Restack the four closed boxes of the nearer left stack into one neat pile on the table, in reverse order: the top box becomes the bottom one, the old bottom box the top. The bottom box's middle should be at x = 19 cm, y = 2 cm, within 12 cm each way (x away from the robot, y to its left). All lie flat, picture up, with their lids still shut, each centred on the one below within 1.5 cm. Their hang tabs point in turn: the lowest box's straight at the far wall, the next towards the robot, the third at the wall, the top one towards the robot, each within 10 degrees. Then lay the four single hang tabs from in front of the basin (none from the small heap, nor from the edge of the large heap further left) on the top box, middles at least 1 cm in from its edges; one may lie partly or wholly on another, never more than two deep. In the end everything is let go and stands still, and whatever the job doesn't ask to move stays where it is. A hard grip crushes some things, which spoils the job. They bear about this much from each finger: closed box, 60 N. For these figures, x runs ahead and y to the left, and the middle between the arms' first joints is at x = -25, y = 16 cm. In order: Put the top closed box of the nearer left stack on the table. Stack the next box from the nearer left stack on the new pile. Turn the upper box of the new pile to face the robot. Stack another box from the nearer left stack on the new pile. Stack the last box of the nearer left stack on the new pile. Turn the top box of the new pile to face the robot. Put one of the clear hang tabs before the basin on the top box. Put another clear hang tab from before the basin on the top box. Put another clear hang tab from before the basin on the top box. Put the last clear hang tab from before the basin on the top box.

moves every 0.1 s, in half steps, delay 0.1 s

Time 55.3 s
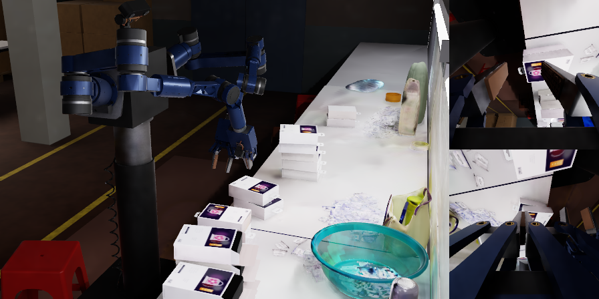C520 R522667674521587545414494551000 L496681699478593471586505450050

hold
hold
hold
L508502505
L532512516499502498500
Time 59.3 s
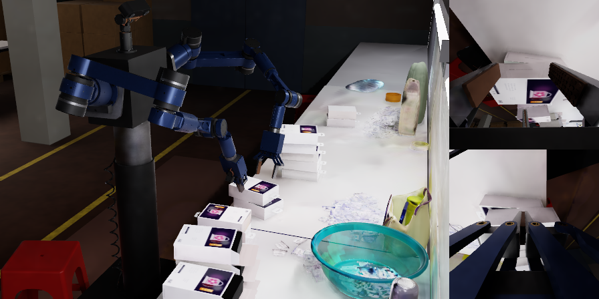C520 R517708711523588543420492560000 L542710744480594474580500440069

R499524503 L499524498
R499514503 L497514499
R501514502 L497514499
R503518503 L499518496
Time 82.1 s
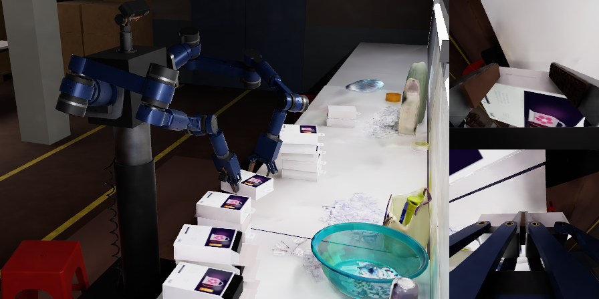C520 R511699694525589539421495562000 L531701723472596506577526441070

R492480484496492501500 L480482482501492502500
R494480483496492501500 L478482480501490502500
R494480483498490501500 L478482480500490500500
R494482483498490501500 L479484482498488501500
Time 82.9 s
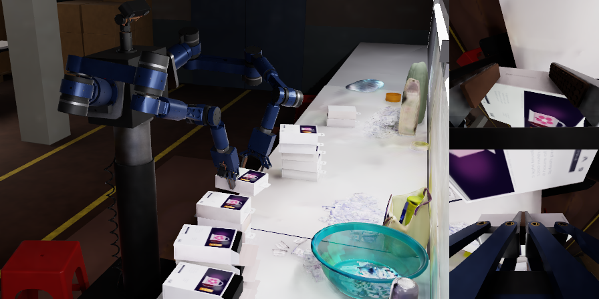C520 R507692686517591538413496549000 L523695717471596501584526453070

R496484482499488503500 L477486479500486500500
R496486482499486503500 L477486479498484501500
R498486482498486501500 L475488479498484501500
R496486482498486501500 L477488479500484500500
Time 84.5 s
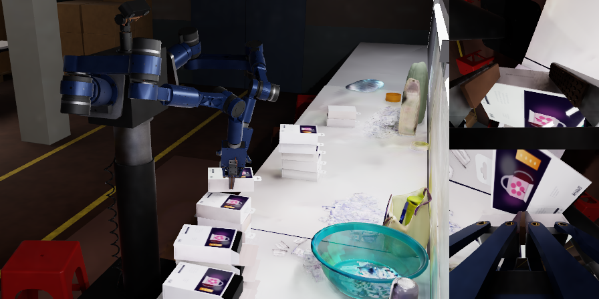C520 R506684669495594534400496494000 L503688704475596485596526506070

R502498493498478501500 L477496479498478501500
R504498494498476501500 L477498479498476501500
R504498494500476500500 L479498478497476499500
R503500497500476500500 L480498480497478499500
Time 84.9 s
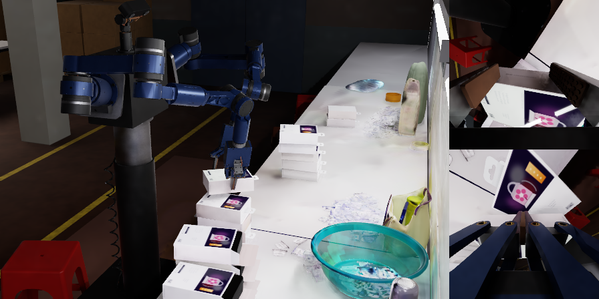C520 R507684666489594531403497476000 L498688700478595480593526524070

R503500497501476502500 L480498480497476499500
R503500497501476502500 L482500479499476498500
R504502499500476500500 L482500479499476498500
R503502501498474501500 L479502478497476499500
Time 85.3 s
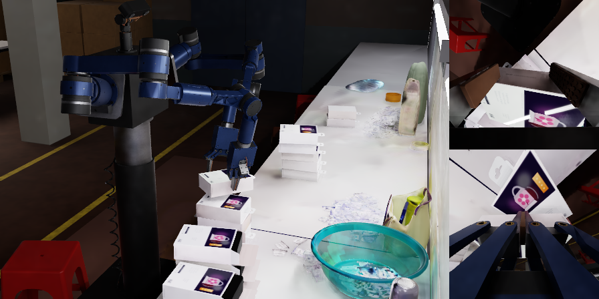C520 R508684665483594528409496458000 L492688696483596476587526542070

R503502501498476501500 L482502479497478499500
R503504503500476500500 L483502478499478498500
R503504501500474500500 L483502477499476498500
R503504503500476500500 L483502478497478499500
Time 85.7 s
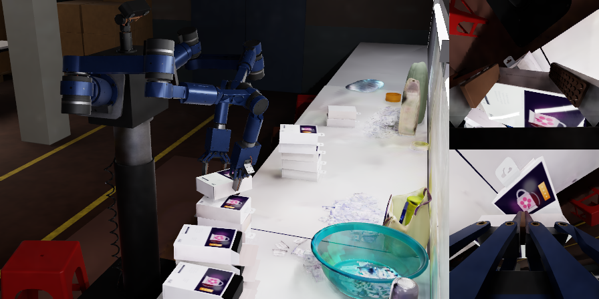C520 R510684664478595523419496441000 L488689691489596473578526557070

R504504505500476500500 L486504480497476499500
R503506503501474502500 L487504477499474498500
R502506506501478502500 L487504477499478498500
R502508506500478500500 L487506477497478499500
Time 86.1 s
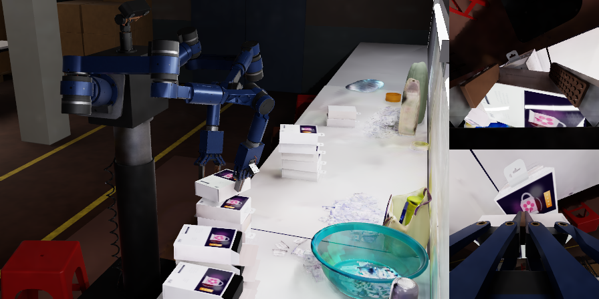C520 R511685664475595519431496427000 L485690687495595471565526571070

R501510504500474500500 L489508476497476497500
R501508504500476500500 L489508476499478496500
R500508504500488500500 L495508487499488498500
R498510505 L500508496
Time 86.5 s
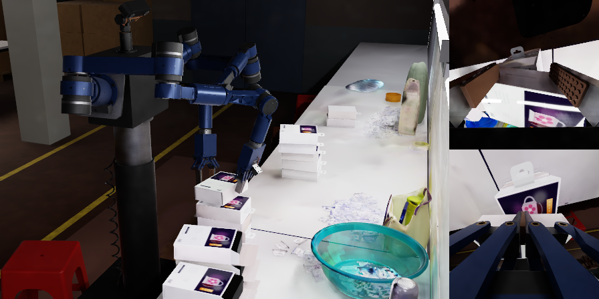C520 R512687665473595515443497418000 L483692683500595469554526580070

R499508503 L502506499
R498506501 L500506500
R504506499 L496504501
R509506495 L491502505
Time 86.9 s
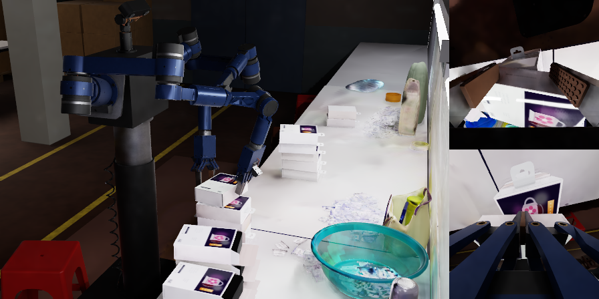C520 R512689665472595515443496418000 L483693683501595469554526580070

R509504495 L490500508
R511502494 L490500508
R511492494 L489494506
R511484494 L489486506
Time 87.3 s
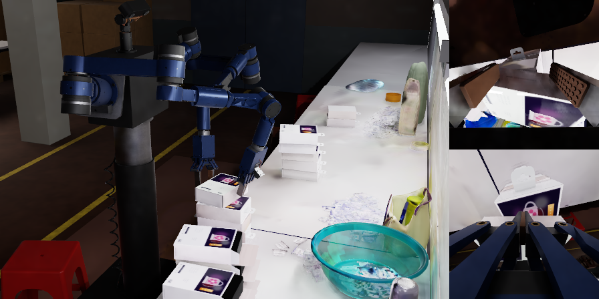C520 R514689664471595515443496418000 L482692684502595468554526580070

R509482495 L491480505
R506480498 L495478504
R504478499 L498478501
R504476499 L498478501
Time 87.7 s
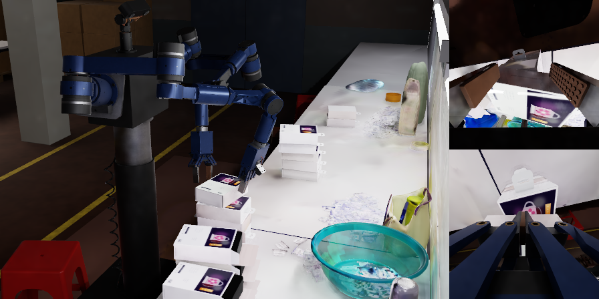C520 R515685663471595515443496418000 L481688685502595468555526580070

R502476499 L498476501
R502478499 L500476500
R502488499 L502486499
R502496499
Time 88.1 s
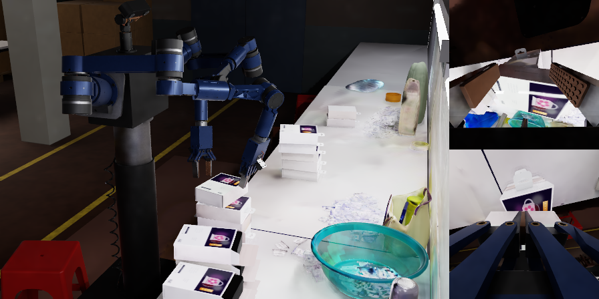C520 R515681663471595515444496417000 L481684685502595468554526580070

hold
hold
R496498500500504500500 L503490501498510501490
R493496498500508500500 L505480502494520502490
R487496494501514497500 L515478505492520503492
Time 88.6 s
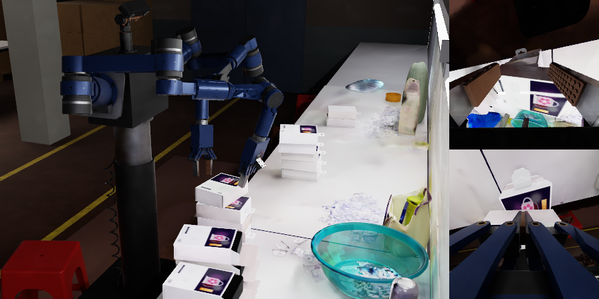C520 R514680662471594516441496419000 L481682685499594466560528575061

R483496494500520496500 L520480508492520503500
R481496488500524496500 L522484507492522503500
R479496489500528496500 L524488508491524503500
R476496487500530496500 L527490509491524503500
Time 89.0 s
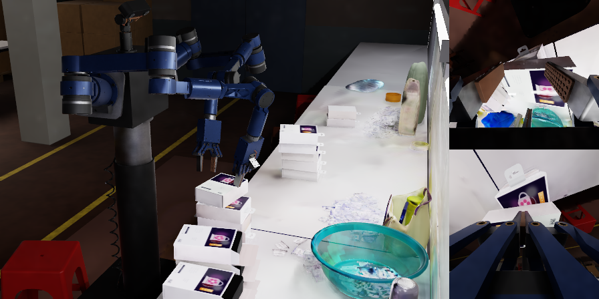C520 R510679662478595521427498431000 L485678686490592461573533560060

R474498488500530496500 L527492509492524503500
R474498488502532495500 L527494509491526505500
R476498487502534495500 L527496509491526505500
R476498487500536496500 L529498509491524503500
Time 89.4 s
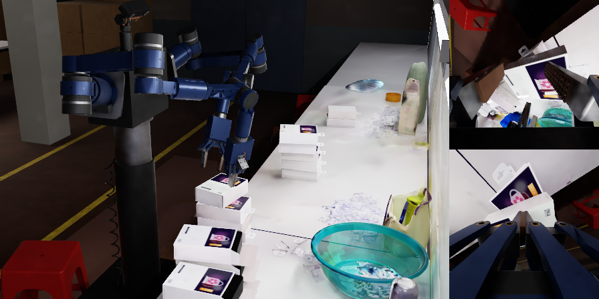C520 R505679660487596526413502452000 L489676689479589459583539541060

R476498487500536494500 L527498509491524503500
R474498488502536493500 L527500509491524505500
R474498488502536495500 L527500509491526505500
R474498488500536496500 L525500510492526503500
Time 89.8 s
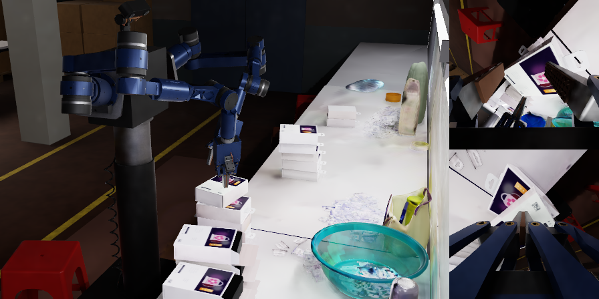C520 R499679658499596529403506478000 L494676690468585458588543519060

R477500489500536494500 L526502507492526503500
R477500489502534493500 L524502508491526503500
R474500488502534495500 L524504508491526503500
R474500488500534496500 L524504508491526505500
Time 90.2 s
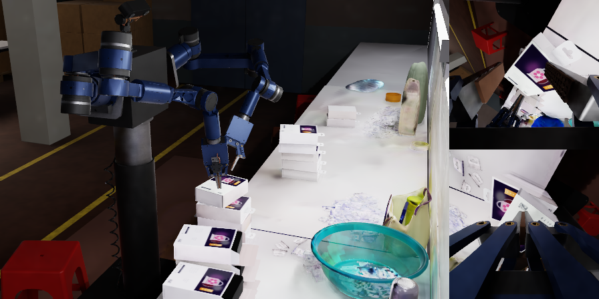C520 R494678656511595528401510506000 L500676692458581460589545498060

R475500490500534494500 L527504509491524505500
R475500490500534494500 L524506508492524503500
R472500489500532496500 L524508506492526503500
R473502491500530496500 L524510506491526503500
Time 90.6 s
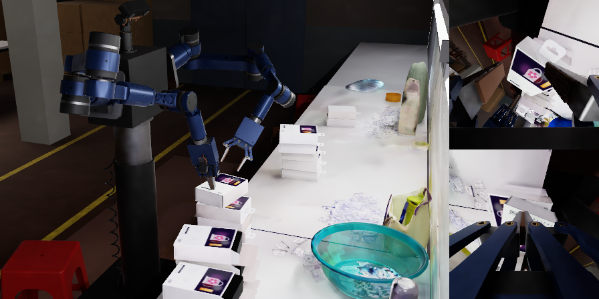C520 R489678654522594524406514532000 L505677695448578465585547477060

R476502492500528496500 L522510507491524503500
R478502491500524496500 L520512508492522503500
R478504491500524496500 L519516506492522503500
R481506494501518497500 L514520503493522505500
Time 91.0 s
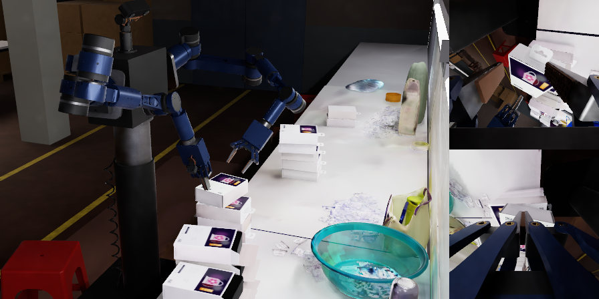C520 R484679653530593520415517550000 L510679697440574470578546458060

R485506495499512498500 L509524501495520504500
R494514496499508498500 L502526499496510501500
R498522501 L499526498
R499526503 L500526500
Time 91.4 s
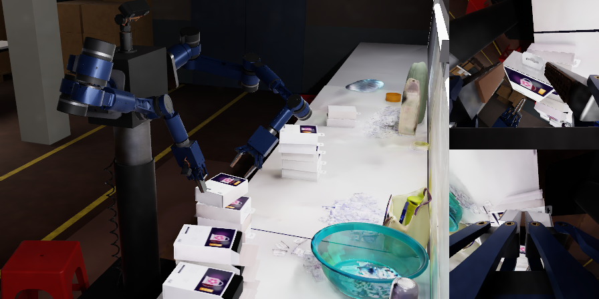C520 R483681652533593517419518555000 L511684697436572473573546450060

R499526503 L497526497
R498516501 L497514499
R501516502 L497514499
R503518503 L499518496
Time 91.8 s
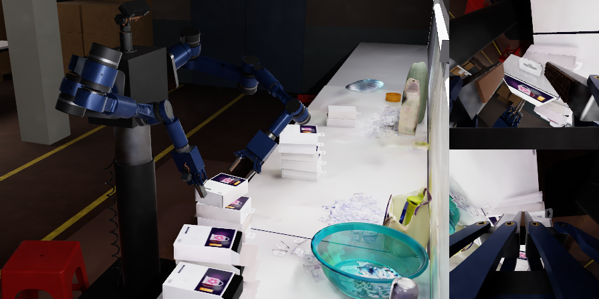C520 R483686652532593517419518555000 L511688696436572473573546450060

R500516504 L499516496
R502512506 L495512493
R505512509 L493512492
R506512511 L493510492
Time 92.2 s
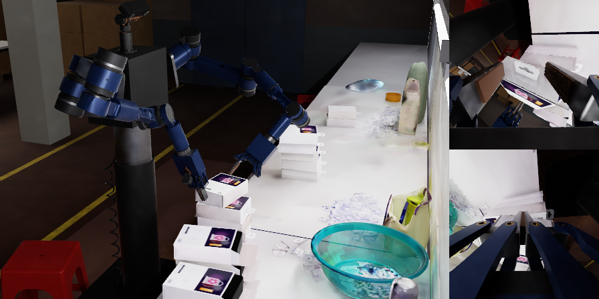C520 R484688653532593517419518555000 L510691695436572473573547450060

R502506506 L496506495
R502502506 L495502493
R505500509 L495502491
R506500511 L495500491
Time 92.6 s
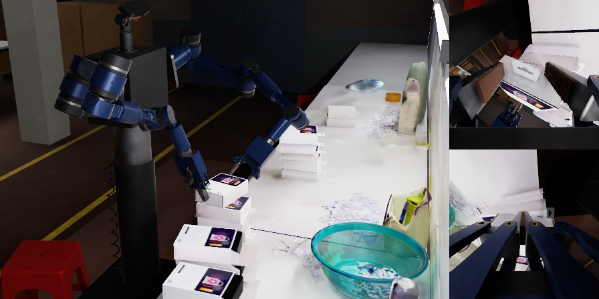C520 R484689655532593518418518555000 L509692694436572473573547450060

R505498509 L495498493
R504498505 L496498495
R504498505 L498498494
R504498505 L497498492
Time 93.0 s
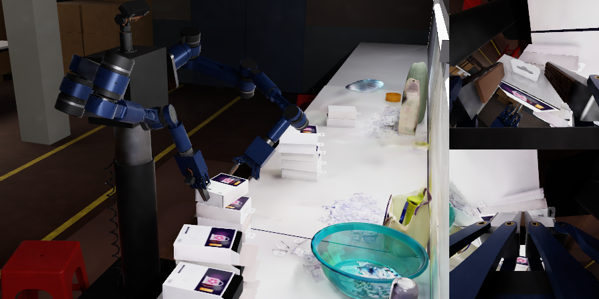C520 R485689655532593516419518556000 L509692693437573473574546450060

R504498505 L497496492
R504498505 L498498494
R502496506 L496494495
R502492506 L496490495
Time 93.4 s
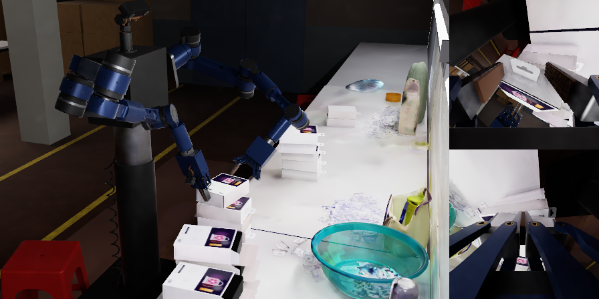C520 R485689655531594516419518556000 L510692693437573474574546450060

R502486506 L499486496
R501480504 L497482497
R501486504 L497488497
R503494503 L499496496
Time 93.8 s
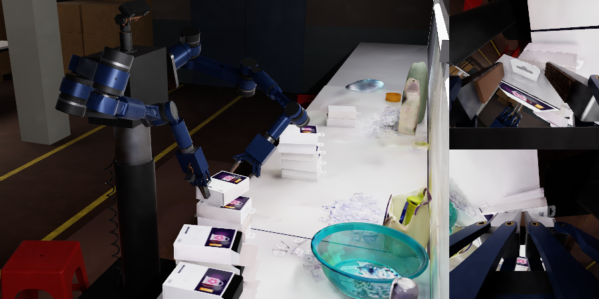C520 R485687655531594516419518556000 L510689693437573474574546450060

R501500504 L497498497
R501500504 L497498497
R501498504 L497498497
R501498504 L497498497
R501498504 L497498497
R501498504 L497498497
R501498504 L497500497
L497500497
L497498497
R501500504 L497498497
L497498497
R509496495500484500500 L484496497501484502500
R514494486499470503500 L474496499501468502500
R513494489500482500500 L481496501501478502500
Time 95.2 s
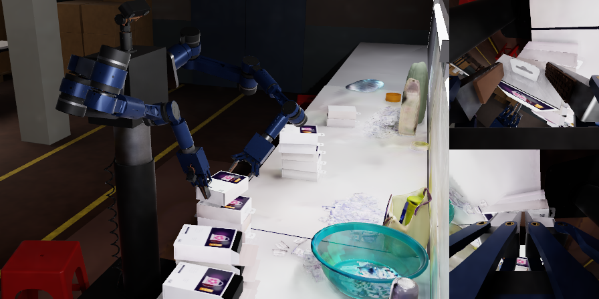C520 R487687653528594518413517546000 L507689693440573467579545458061

R516496492500480500500 L480496499501478502500
R519496489498468501500 L475496495500468500500
R519494493499480498500 L482496498498478501500
R517496494502480499500 L481496494501478502500
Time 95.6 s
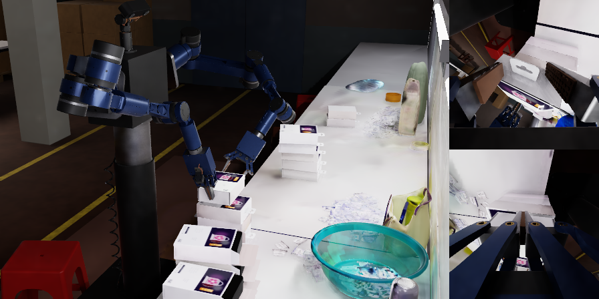C520 R490686651525594521407518531000 L504689693446573457584545472061

R521498492500470500500 L474496493501468502500
R516496496500482500500 L483496494500478500500
R516498498500480500500 L483498494500478500500
R522498496500468500500 L475498490500468500500
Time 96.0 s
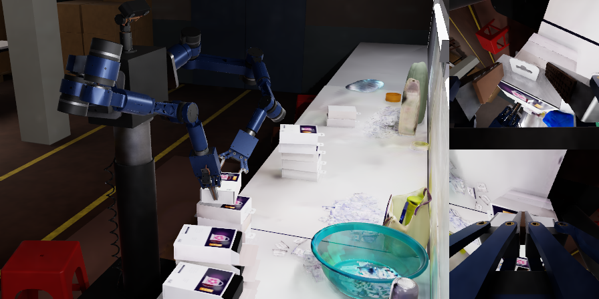C520 R494685648521595525402518513000 L499688693456573448588546489061

R517498500503482501500 L485498493500480500500
R518498502503482501500 L486498490502482499500
R522498501500468500500 L478498487502472499500
R514498503500480500500 L484498491500480500500
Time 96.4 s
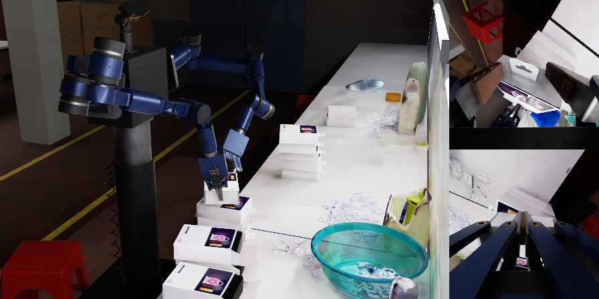C520 R498685647515595529402518491000 L494688692466574442588547508061

R517500505501482502500 L483498489499482498500
R523500504501470502500 L480498486502472499500
R517498506502482499500 L483496489502484499500
R515500507502480499500 L485496488501484497500
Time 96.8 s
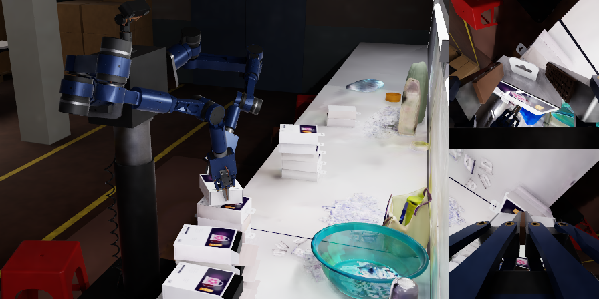C520 R502685647510595531404518477000 L490688690475575439585547523061

R520502508501468502500 L482498485502472499500
R514500510501482502500 L485496488500484500500
R514500510503480501500 L486496486502486499500
R519500510501468502500 L483498483506474500500
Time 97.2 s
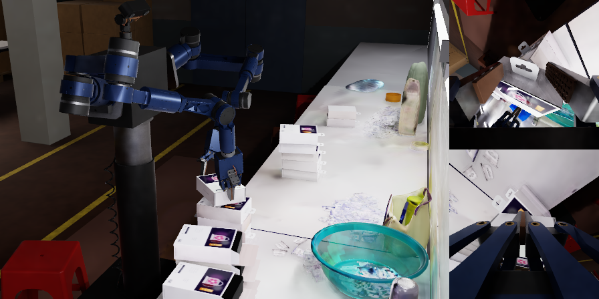C520 R506685647504595532411518458000 L486688688485576437580547538061

R512500510501482502500 L488496485502482499500
R513502512503482501500 L486496484503484501500
R519502512503468501500 L487500481508476504500
R514500514501480502500 L486498484503486501500
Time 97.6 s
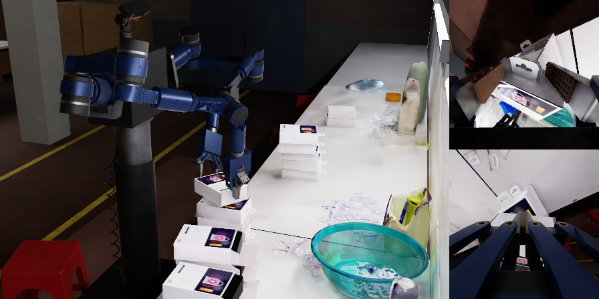C520 R511685649497594533421519441000 L483688685494579439570547554061

R514500514500482500500 L489498483503486501500
R518502515500468500500 L488502479508476504500
R511502513501480502500 L489500483505486502500
R511504517501480502500 L491498482504486505500
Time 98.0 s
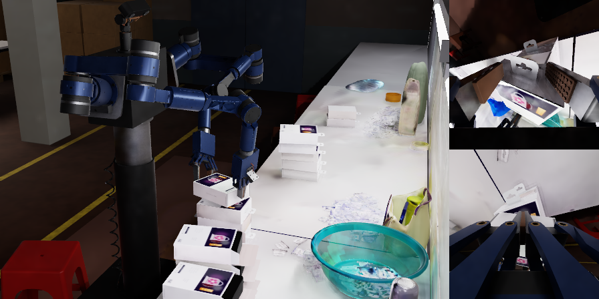C520 R514685652492594532431518430000 L480689682499581442561547564061

R517504517501468502500 L494502477507478508500
R512502515501480502500 L492500484507486506500
R510502515503482501500 L496500482505486509500
R515504518503470503500 L497502475507478512500
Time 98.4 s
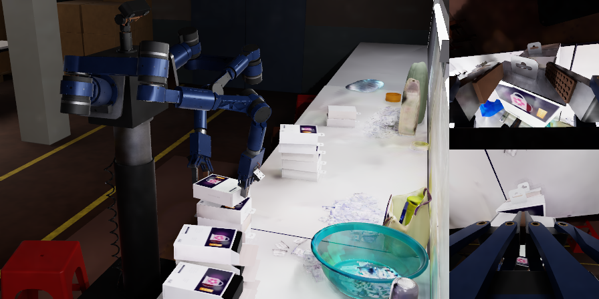C520 R517685654486594530446518418000 L479689678501584446549546574061

R511504517501480502500 L498502482505484507500
R511506517501480502500 L499502481505486509500
R514506516501470504500 L501504474507480514500
R511506517501480504500 L501504480504484511500
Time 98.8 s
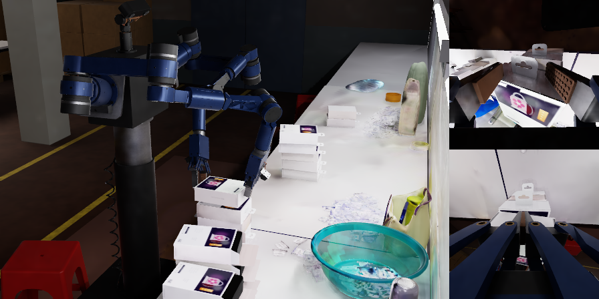C520 R520686656478594527463518409000 L478690674501587451535546582061

R502508512 L501504491501494504500
R498508505 L504508499
R499508503 L502508499
R500506500 L502506499
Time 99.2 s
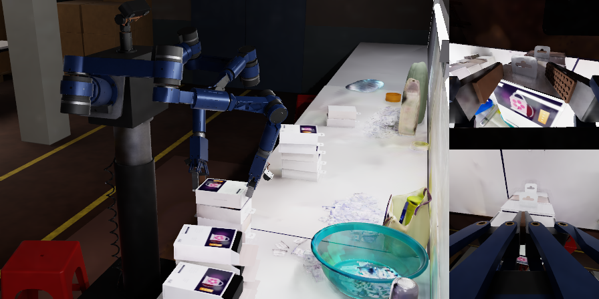C520 R521688658477593527465518408000 L478691673501587452531546583061

R504506500 L496504501
R510504498 L491502503
R512504498 L489500504
R512502498 L487500505
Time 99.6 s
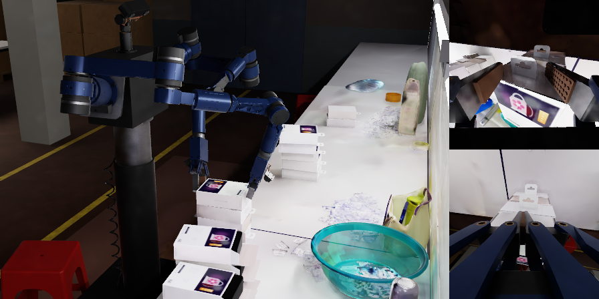C520 R522689658476593527465518408000 L479691673502587451530546583061

R511494496 L486494503
R511486496 L486486503
R509480497 L491480503
R506478500 L496478501
